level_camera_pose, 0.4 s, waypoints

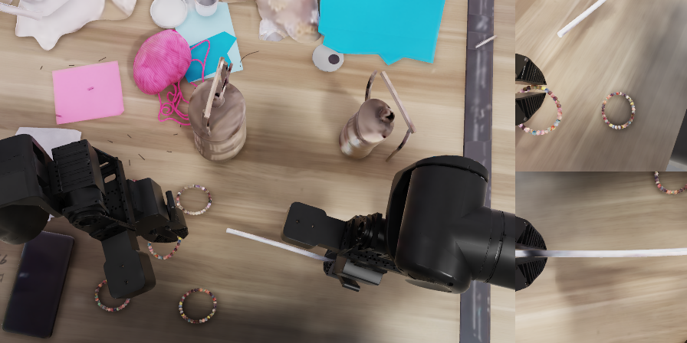R 118 916 139, -20 98 4, 26 2 96, 7. L -124 882 181, 33 94 -3, -90 31 -31, 8. Camera 974, 0 96 30, 100 0 0
R530729285480598504526502596007 L469720295533594497410531469008

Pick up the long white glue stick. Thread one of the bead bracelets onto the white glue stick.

R522725294474597501508501600000 L471711299548587497416545469000
